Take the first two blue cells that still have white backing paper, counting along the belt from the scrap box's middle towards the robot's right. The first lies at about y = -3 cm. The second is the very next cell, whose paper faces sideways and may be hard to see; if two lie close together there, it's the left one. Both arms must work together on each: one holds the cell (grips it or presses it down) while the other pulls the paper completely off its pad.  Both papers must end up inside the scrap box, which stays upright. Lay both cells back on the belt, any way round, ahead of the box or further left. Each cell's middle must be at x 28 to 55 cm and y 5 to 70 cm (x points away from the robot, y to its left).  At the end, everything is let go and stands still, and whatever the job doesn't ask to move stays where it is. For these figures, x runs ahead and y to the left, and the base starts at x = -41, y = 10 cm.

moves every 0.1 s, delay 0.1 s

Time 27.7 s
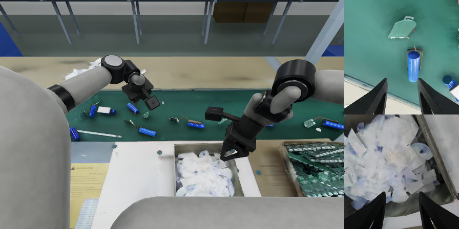C545 R538609314465593488542527587041e612531273 L466619382487596526424507436036e429555290

R520498513502508499500 L505488496503500495500e491502491
R522501514502508499495 L506491495502500495514e493505492
R525502518502509499495 L511493491501501493514
R532503523502512498500 L515490489502502491509
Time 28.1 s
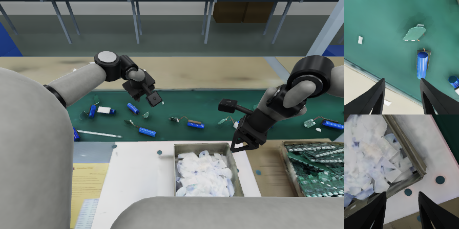C545 R547608321465594496552523582038e613528269 L471613380498595530423517438045e425555287

R521503514501508499500 L508492495502500494500
R519505513502507499500 L509493495502500495500
R524508517503509499500 L515492492502501493500
R532509523503512498500 L522489490503502491500
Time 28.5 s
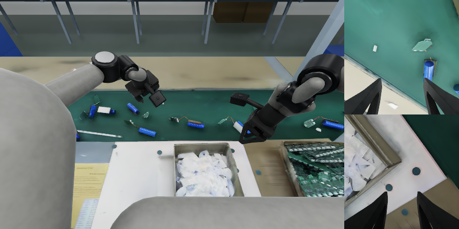C545 R556609328466594504562519576036e614527267 L477609377508594532424526441049e423555284

R521506513501508499500 L512493495502501494500
R518507513502508500500 L514496493501501493500
R521510517503510500500 L522494490502502491500
R529514521503513498500 L529492488503502490500e498514493
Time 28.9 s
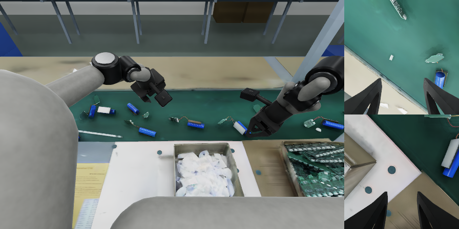C545 R564611336468594512572515568036e615528266 L486605373519592535425536445049e422556282

R524514517503513498500 L531494488503502490500e500517494
R518514515503512499500 L532499488502502490500
R514514513503511500500 L532499488502503491500
R508510509502507500500 L523498492502502493500
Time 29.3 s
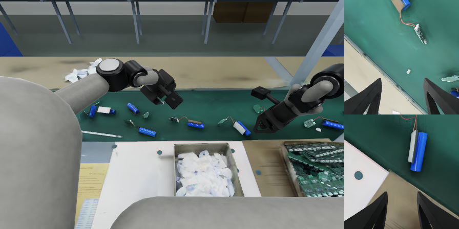C545 R575616343475594523583509555036e615530266 L497603369532587537429548449049e421560280

R502508504501504500500 L518499494502501495500
R500506503500504500500 L516501495501500496500
R500506503500504500500 L518500494501501495500
R500506502 L515499496501501496500e505513498
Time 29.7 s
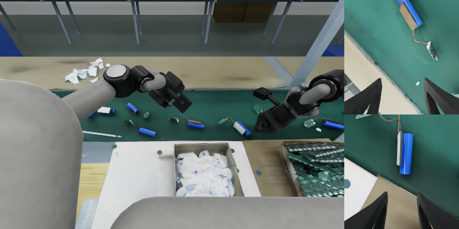C545 R577619346477594526587507549036e615532267 L505602366539584538431554452049e422563280

R500505502501502501500 L511500497501500497500e504512498
R500504502 L509501497
R500504500500502500500 L507500498500500498500
R501504500 L507499499
